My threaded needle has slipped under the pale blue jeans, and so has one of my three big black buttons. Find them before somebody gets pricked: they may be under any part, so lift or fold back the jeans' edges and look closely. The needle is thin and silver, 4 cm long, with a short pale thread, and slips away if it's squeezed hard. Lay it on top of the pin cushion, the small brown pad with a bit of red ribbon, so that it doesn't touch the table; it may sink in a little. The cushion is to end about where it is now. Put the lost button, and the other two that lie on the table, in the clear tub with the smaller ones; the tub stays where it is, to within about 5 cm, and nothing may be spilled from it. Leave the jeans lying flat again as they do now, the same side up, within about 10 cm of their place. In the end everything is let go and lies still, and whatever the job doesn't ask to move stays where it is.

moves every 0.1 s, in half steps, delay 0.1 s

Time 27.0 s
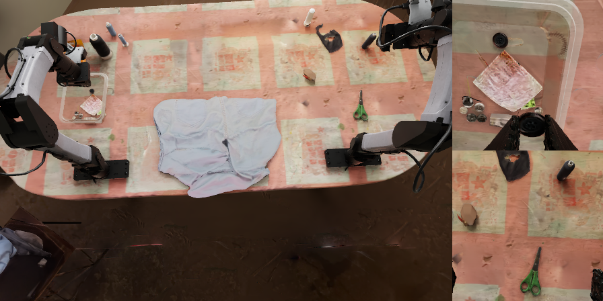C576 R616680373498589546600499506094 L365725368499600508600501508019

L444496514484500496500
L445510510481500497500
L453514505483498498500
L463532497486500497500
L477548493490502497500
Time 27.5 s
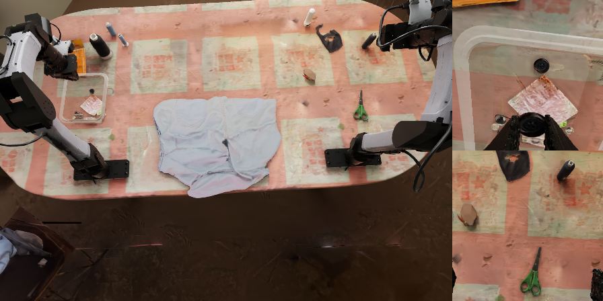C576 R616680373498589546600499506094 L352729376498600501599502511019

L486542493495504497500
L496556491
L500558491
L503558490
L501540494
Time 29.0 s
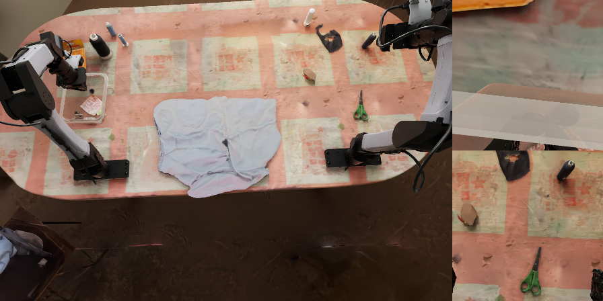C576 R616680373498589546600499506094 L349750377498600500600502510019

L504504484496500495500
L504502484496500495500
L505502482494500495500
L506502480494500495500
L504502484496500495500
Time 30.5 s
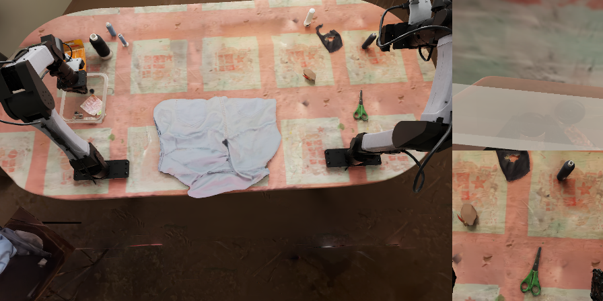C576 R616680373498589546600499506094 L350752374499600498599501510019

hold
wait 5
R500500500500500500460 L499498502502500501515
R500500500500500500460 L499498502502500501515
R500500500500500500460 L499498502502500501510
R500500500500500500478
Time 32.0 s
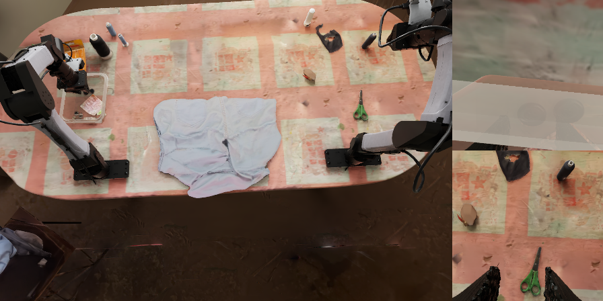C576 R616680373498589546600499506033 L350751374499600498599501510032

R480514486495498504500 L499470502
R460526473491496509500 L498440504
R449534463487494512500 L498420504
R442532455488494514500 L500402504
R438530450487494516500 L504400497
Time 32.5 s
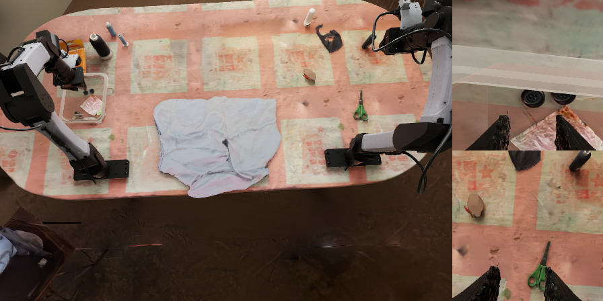C576 R611685370494591541600502509033 L349742376498600501599502510032

R437532448486494518500 L507408490495500497500
R435534447484496519500 L525420472492500494500
R434538444483496520500 L543428459492500489500
R436536445483496520500 L554436451493500487500
R438534446484496519500 L567454449497498485500
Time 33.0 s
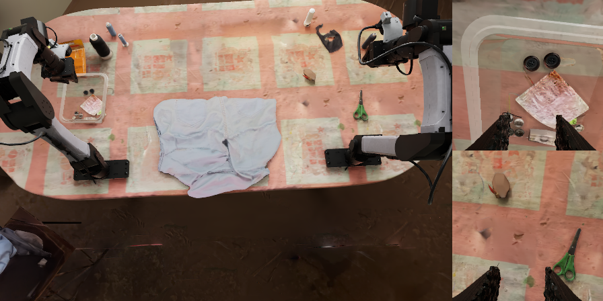C576 R600691363486593534599510513033 L351728373500600500600500510032

R440532447484498519500 L576472447498498481500
R437534448484496519500 L584492437496496478500
R455522461487500516500 L562502453493496483500
R456520464489500517500 L562504458495494484500
R451522464489500517500 L567506456496494482500
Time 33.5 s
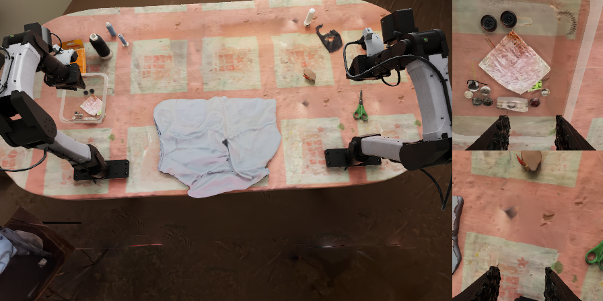C576 R590698355478595524597519516033 L362723363508600502599492509032

R439530456488496519500 L580506444497494480500
R455518470492498516500 L560502466499494484500
R455518473492498516500 L559500467501494485500
R449520472492498516500 L564504463500492482500
R439530460488496519500 L577506450499494479500
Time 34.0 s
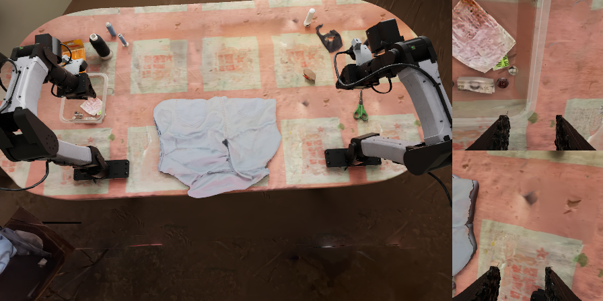C576 R583703349472595516595526516033 L373723353517599501598483509032

R455518470492498516500 L559500472501494485500
R455516473493500519500 L557500475501492485500
R449520472493500519500 L565504470500492482500
R438528459488496519500 L577506454499494479500
R452516471492498516500 L559500472501494485500
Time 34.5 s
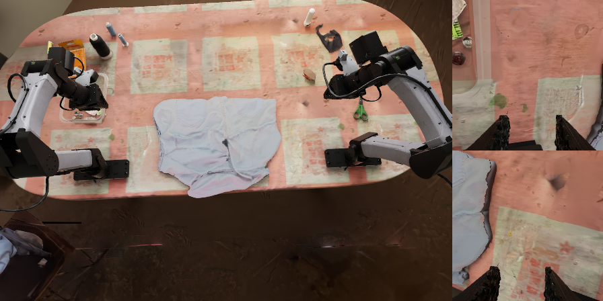C576 R574709342465593508593533518033 L385724343525597501596475509032

R452516476491500518500 L557500475502492483500
R448520474490500520500 L563502469500490482500
R440530463485496521500 L576506456499492479500
R454518472488498519500 L558500474499492484500
R453518474489498521500 L559498476499490484500
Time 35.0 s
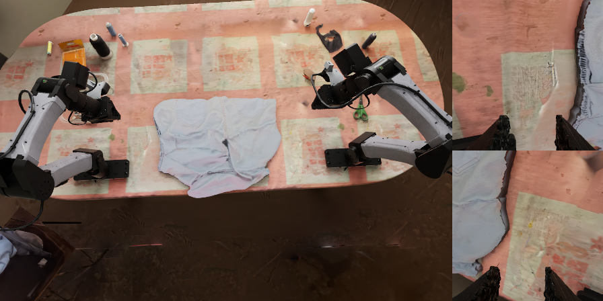C576 R566715336459591499590540518033 L397725333533594503594467508032

R448522474486496522500 L565500473498488481500
R442532464484492523500 L579502459499490479500
R453518474487496520500 L559498476499488484500
R453522478492498516500 L559498481498486481500
R450528479494500512500 L565502477498486481500
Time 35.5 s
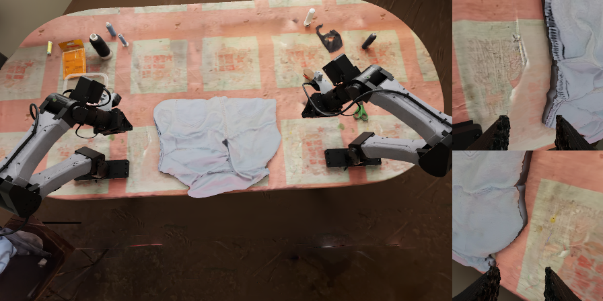C576 R559721331452587492586549517033 L407725324541591503591459508032

R447542473493498510500 L579504464500490478500
R450550479494500508500 L582514467502488479500
R454552488496504507500 L575524484502482483500
R460546495498504508500 L567530496503478486500
R470530502501504507500 L553516511504478488500
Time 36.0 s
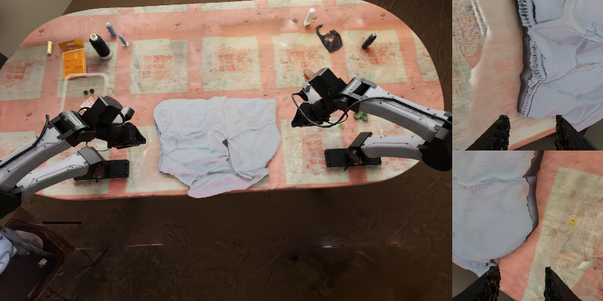C576 R551731326450586488584551517033 L418730312548587499587452506032

R474524507504504506500 L542514524506480488500
R478524504504504506500 L536514532507482490500
R482528500 L529522526506488492500
R487526500 L528520523508490493500
R487520503 L528514521508494493500
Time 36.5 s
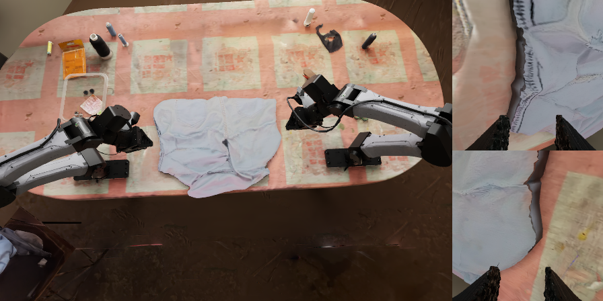C576 R548736326448585489583553516033 L422736312551586503585449512032

R488518501 L526512520507494495500
R491520500 L523512521506494496500
R492520498 L522514518506496496500
R491520500 L521516515504496497500
R494514499 L520510514505496496500
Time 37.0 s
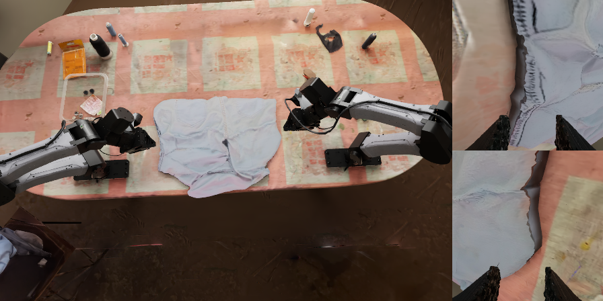C576 R546739326447584489583554515033 L424740313552585504585448512032

R496510500 L520504514505496496500
R498506499 L518498514506496496500
R498506499 L518496514506496496500
R499508497 L515496514504496497500
R499508497 L515498514504496497500
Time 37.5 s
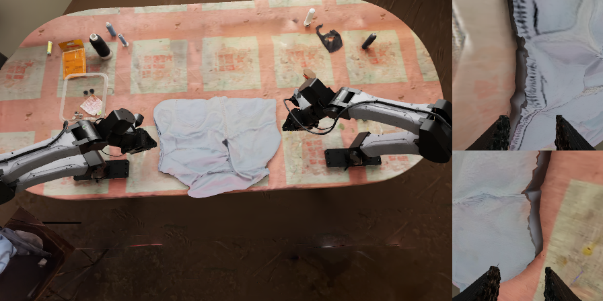C576 R546740326447584490583554516033 L425740313553585505584447512032

R499506497 L512498513
L509496509
L506494505
L504496502
hold
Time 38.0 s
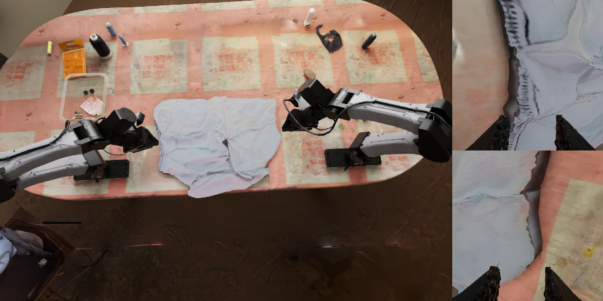C576 R546740326447584490583554516033 L426740315553584507583446513032

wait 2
R491516495 L508514502
R483530494 L513528502
R480534494 L514534503
R477526502 L510536503
R474516507 L510528503
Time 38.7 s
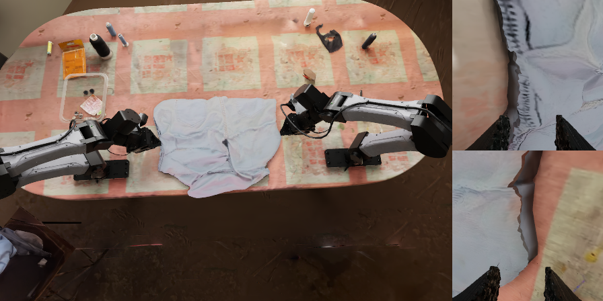C576 R544746324449585488584552516033 L428744315552585505584448513032

R477512506 L510522503
R479512505 L508520502
R484510505 L505522503
R487506504 L502518501
R489508504 L500518500
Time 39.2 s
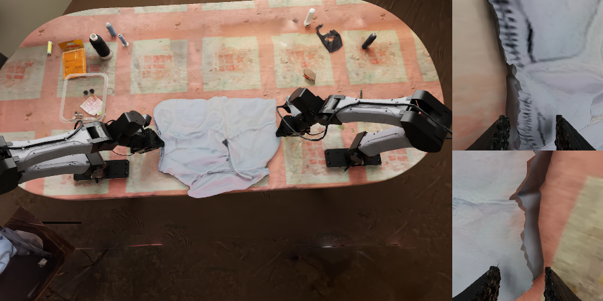C576 R541749324448585488583553516033 L430748315553585506584447513032

R489510504 L501518498
R492512503 L499522497
R494506504 L497518496
R495500504 L495512497
R496498503 L495508497
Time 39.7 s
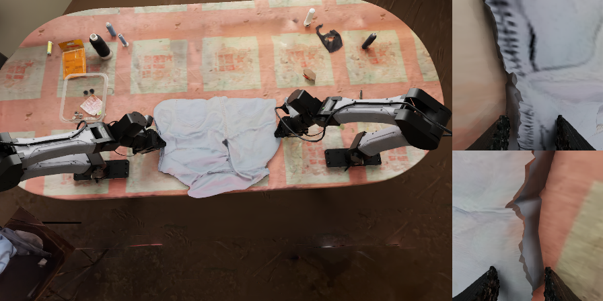C576 R540751324448584489583554515033 L431750316553585506584447513032

R496500503 L493510496
R496500503 L493510496
L493510496
L493508496
L493506496
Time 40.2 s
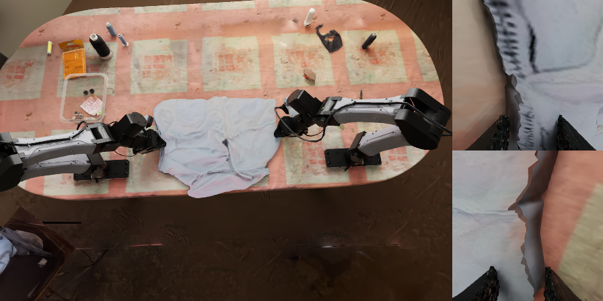C576 R540751324447584489583554516033 L431750316554584507583446513032

L495504497
L495504497
L496502498
L496502498
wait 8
R500500500498498499467 L498500499499500502467
R500500500498498499467 L498500499500500500467
R497496501499498502487 L502500501500500500486
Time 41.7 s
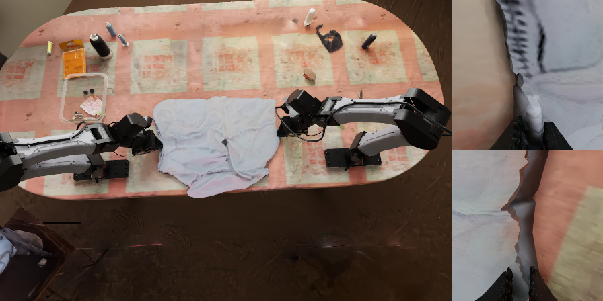C576 R540752324448585490584553515011 L429751315551586507584448514012

R494496499499496502492 L509496500500502496492
R495496497499496502492 L509496500500502496492
R496496498499496502492 L509496500500502496492
R496494498 L508496502
R496496498 L508496502
R496496498 L508496502
R496494498 L508496502
R496494498 L508494502
R496496498 L506494501
R496496498 L506494501
R496496498 L506494501
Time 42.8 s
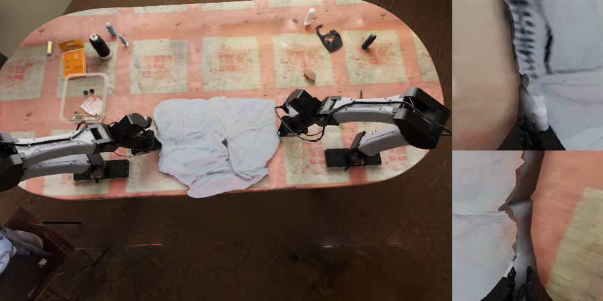C576 R540752325449585490584552515009 L429752315551586506585449514009

R496496498 L506494501
R496496498 L506494501
R496496498 L506494501
R496496498 L506496501
R496496498 L506496501
R487464498 L514462503
R479430498 L524428506
R467402499 L534398508
R457384501503500508492 L545376514
R446376504505500512492 L555366519506500492492
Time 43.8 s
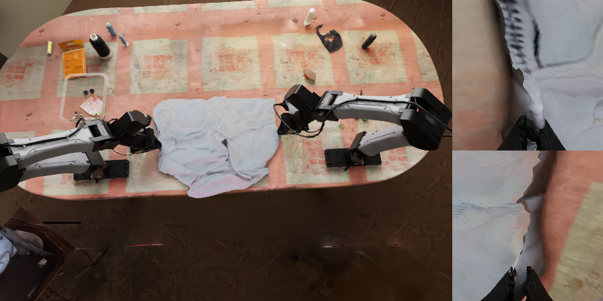C576 R540745325454588488587548514009 L429746315547588504587453516009

R436370506505500516492 L566358525509502487492
R438374507502502514492 L567360527509500487492
R451388509501506507492 L548382524503498495492
R470408507497510496492 L522406518496492507492
R478424507496512489492 L510412516494490512492
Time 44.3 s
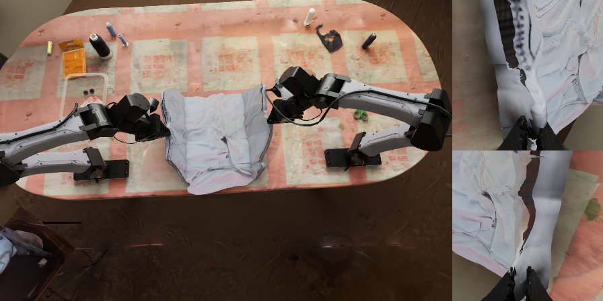C576 R526719326444582488579557522009 L443720319557582506581442508009

R478426509496514487492 L504412513494490512492
R473426509495516488492 L500412513494490512492
R461434510495516488492 L484420510494490512492
R457446510495518488492 L470426507494490512492
R453466509491520487492 L452438507493492510492
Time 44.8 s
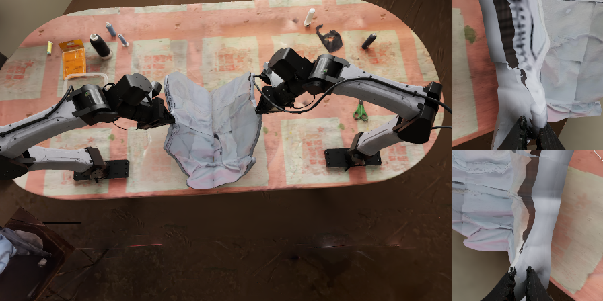C576 R514700328442580486576560525009 L450701322559581507580441508009

R450478510493522487492 L442444509494492508492
R465492511493524487492 L445464506495494509492
R461498511492524489492 L438464502500496504492
R452500511493524492492 L433460500502498501492
R453500512494522495492 L435458500
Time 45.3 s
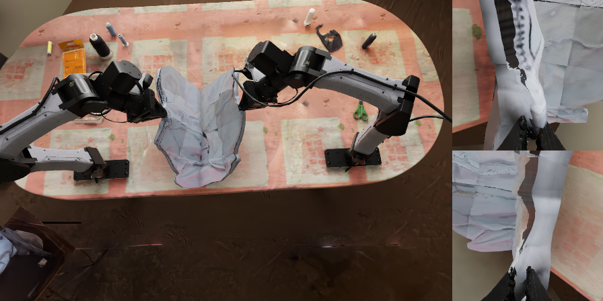C576 R501694328441579485576561524009 L445694325558581505581442512009

R446504513494522495492 L432452497505498496492
R437504513492522498492 L429452498505498494492
R443500511494520499492 L437458497505498494492
R439508509494520499492 L434456493505500494492
R430508509494520499492 L434456493505500494492
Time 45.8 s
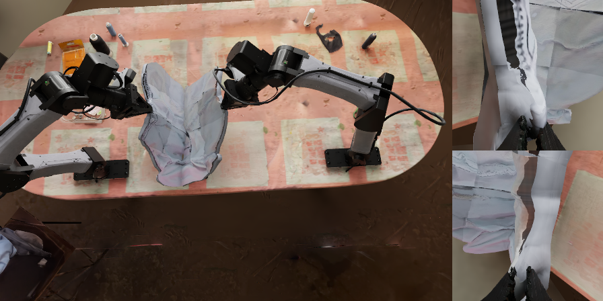C576 R488694329440578485575562523009 L435690326561579506578439514009

R439506509494520499492 L440460494505500496492
R439524509495520497492 L444458492505502494492
R444540509494520495492 L444456487506504492492
R449536508495520497492 L453460487506504492492
R458556508496520494492 L461462485507504495492
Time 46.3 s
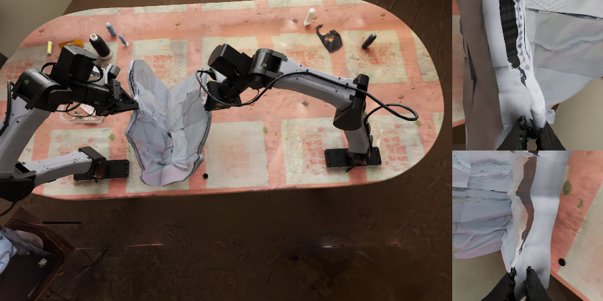C576 R475698329438577485574564522009 L425687328564577507575436516009

R466568505496518491492 L471464483507506495492
R472560506496518494492 L477466484507504495492
R480580508496518489492 L483470485507502495492
R489596508497518487492 L488470485507502495492
R492588507497518487492 L489470486505502496492
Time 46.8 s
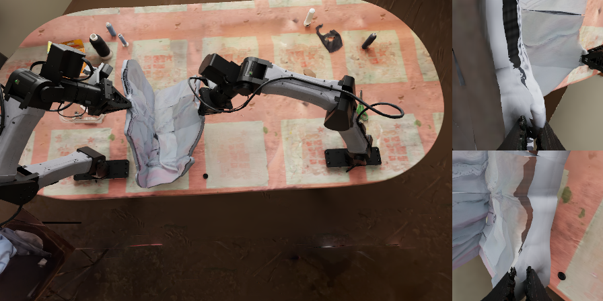C576 R471709329441579485576561521009 L422685328565576507575435514009

R493596505499518488492 L488474487
R491598504499516488492 L490474488
R491584504501516489492 L494478490
R493588505500516491492 L496486491
R495596504503516490492 L498494495
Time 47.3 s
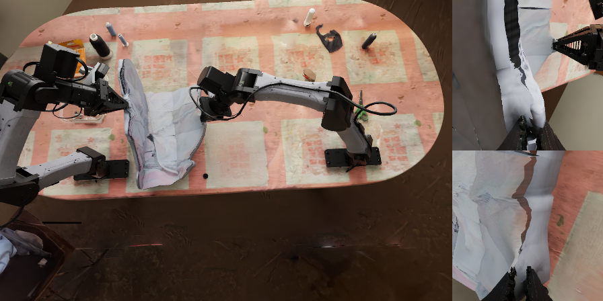C576 R470724329445582485580557520009 L421682326566575508574433512009

R497586505502516492492
R499586506504514493492 L500506500498498504492
R499578506506514496492 L502506501
R499572506505512498492 L502508501
R501568507505512498492 L501508503497498505492
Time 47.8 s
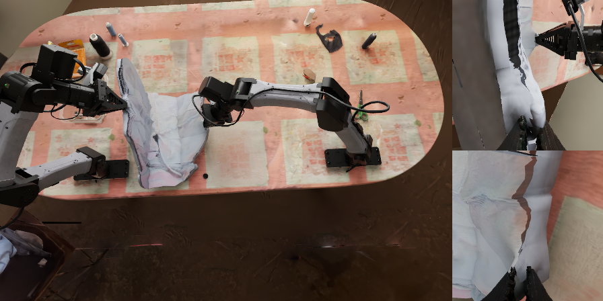C576 R472736329448584485582554519009 L420682326566574508574433511009

R500560504504512500492 L501508503497498505492
R502558505504512497492 L501510503497498505492
R504552505504512497492 L500510504496496507492
R502540505504512497492 L499510506497496505492
R504540505502512496492 L499510506497496505492
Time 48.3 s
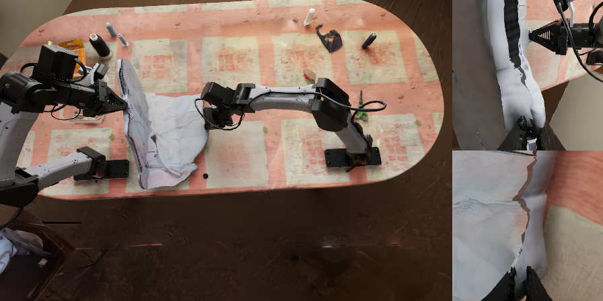C576 R472743330447584486582554519009 L421682326566575508574434511009

R504540505502512496492 L500508504
R507546504503512495492 L501506503
R510550503501512494492 L501504503
R510548503501512494492
R510542503501512494492
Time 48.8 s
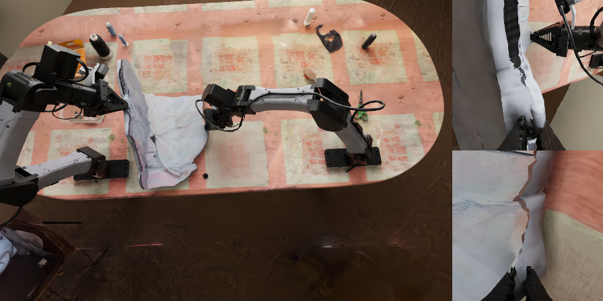C576 R472745330446583487581555519009 L421683326564576508575435513009

R510536503501512494492
R510534503501512494492
R510532503502512492492
R510532503502512492492
R510528503500510491492
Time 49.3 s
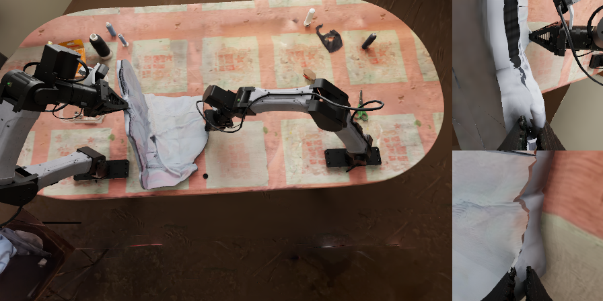C576 R472747330446583488581556520009 L421683326564576508575436513009

R510524503499510493492
R512520504499508493492
R512514504498508495492
R506506505498504495492
R504502505
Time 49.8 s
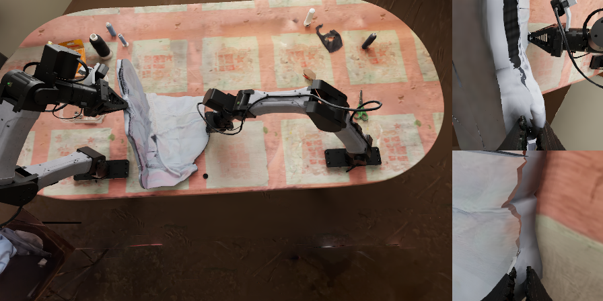C576 R473750329447584489582554517009 L420683327564576509575436513009

R503500504
R503496504
R501494503
R501494503
R501494503
R501496503
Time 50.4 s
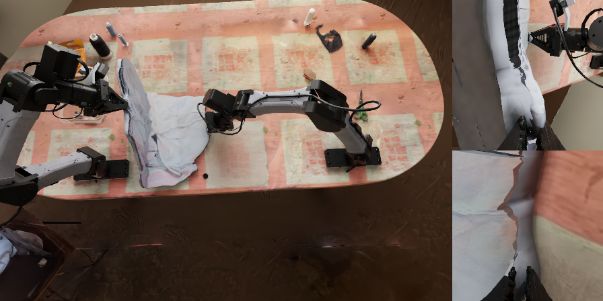C576 R473750329448585489583553516009 L420683327564577509576436512009

hold
hold
hold
R501500503502500501514
R499500502502500501514
R500500500502500501511
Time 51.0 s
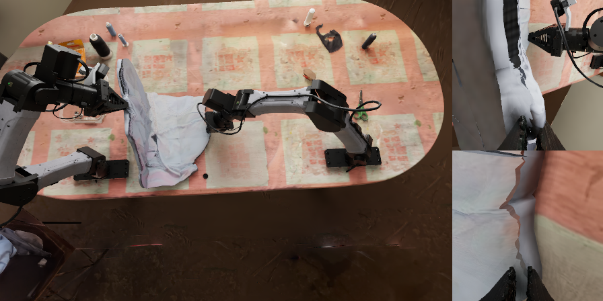C576 R473750329448585489583553516016 L421683327564577509576436512009

hold
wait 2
R511468505
R522436509
R536430514506488496500
R542424519513476493500
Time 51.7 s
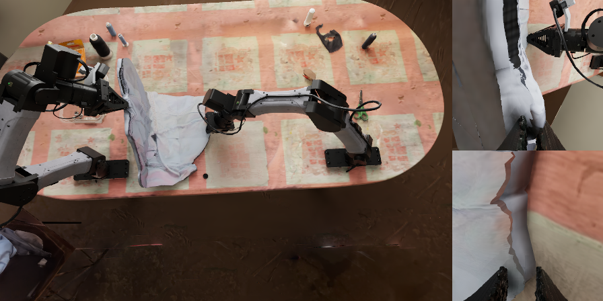C576 R476750329452587488585550517022 L421683327564576509575435512009

R542428528517466493500
R540440527521458490500
R547452522522454487500
R552462522523452485500
R556472522524452483500
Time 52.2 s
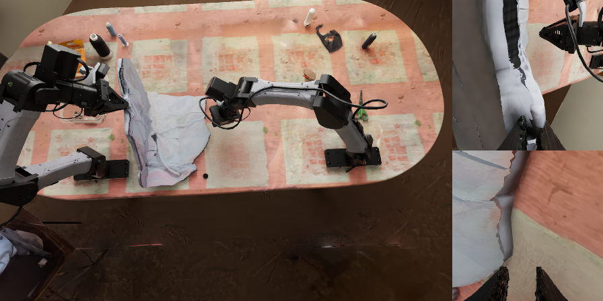C576 R482744334460591487583542538022 L421683327564576509575435512009

R556478526525452481500
R557480529523450480500
R554482530523450480500
R557490529524450479500
R560498528523452476500
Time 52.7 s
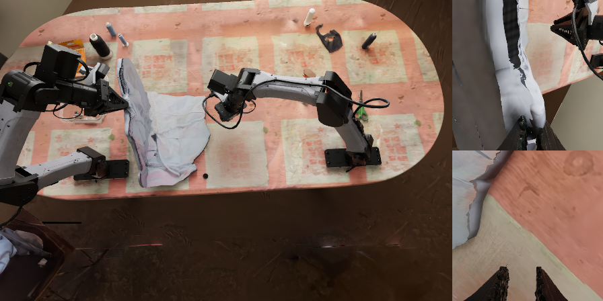C576 R491742339473596491569526567022 L421683327564576508575435512009

R546498519516464481500
R541496521515468483500
R538496522514470485500
R538496522514470485500
R530494515511478488500
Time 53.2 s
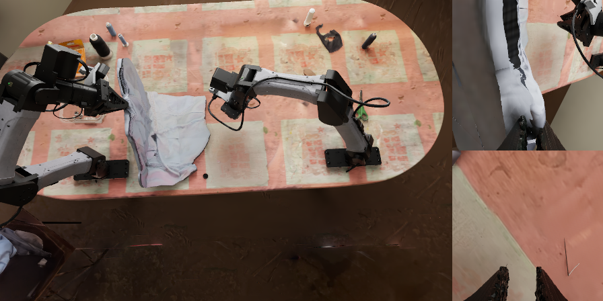C576 R497743342483598495557514581022 L421683327564576508575435512009

R529494515510482489500
R527494514508484488500
R529494515508484488500
R529494513508482488500
R529494515510482489500
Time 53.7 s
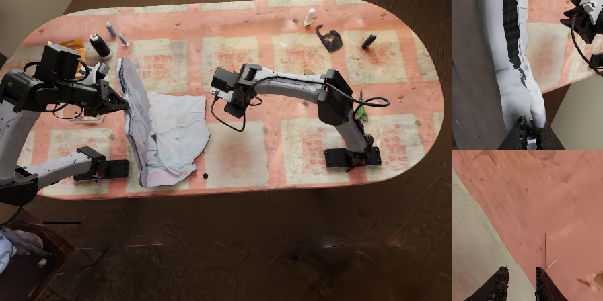C576 R501743345488599499546506588022 L421683327564576508575435512009

R526492511507486490500
R523492507505492491500
R522492505502496492500
R519492503501498494500
R517492502
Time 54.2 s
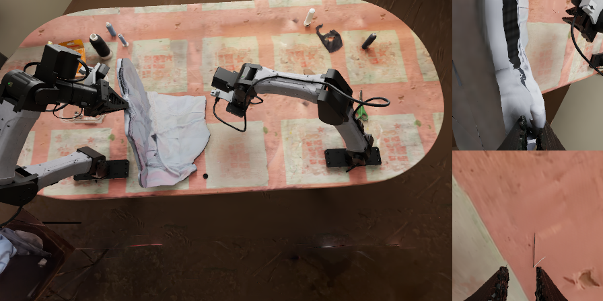C576 R502743346491600502541502591022 L421683326564576508575435512009

R517492502
R513492502
R509492500
R504492500
R501492498
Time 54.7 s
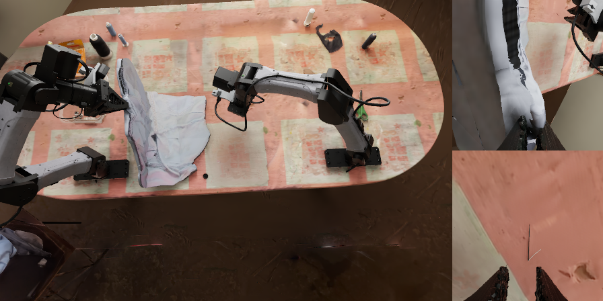C576 R504743346494600502541501591022 L421683326564576508575435512009

R500492500
R498492499
R498492499
R498492499
R498492499
R500494500
R500496500
hold
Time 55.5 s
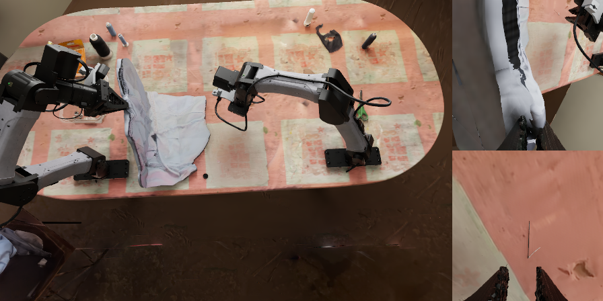C576 R504742346493600502541501591022 L421683326564576508575435512009

hold
R500504500
R500504500
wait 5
R502526501497500496500
R504542502497500492500
R504550502497500492500
R503560504496500491500
R504568505495500488500
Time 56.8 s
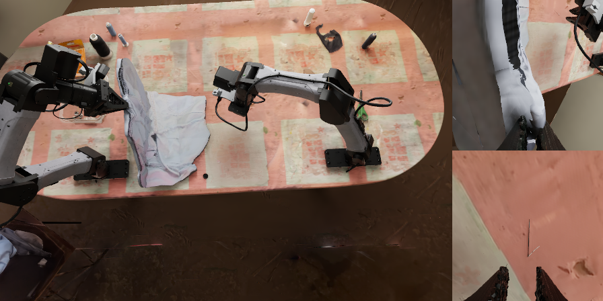C576 R505743346494600501541501591022 L421683326564576508575435512009

R502570505495500488500
R499564506496500491500
R496554507498500495500
R495546506
R493546505498500495500
